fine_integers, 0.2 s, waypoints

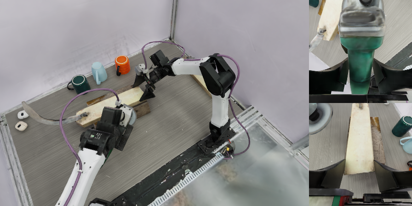R 386 -91 138, 11 93 -34, 99 -11 2, 84. L 205 132 213, 48 -29 -83, -78 -57 -25, 62. Camera -163 177 969, 45 -31 -84, -56 -83 0
38613,-9145,13807,-15562,-14053,-11058,8407,20492,13157,21303,26088,-14398,9197,6236

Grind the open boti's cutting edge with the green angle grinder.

38715,-9404,13768,-15664,-14036,-11068,6182,18125,5067,17925,22451,-15109,8082,2105
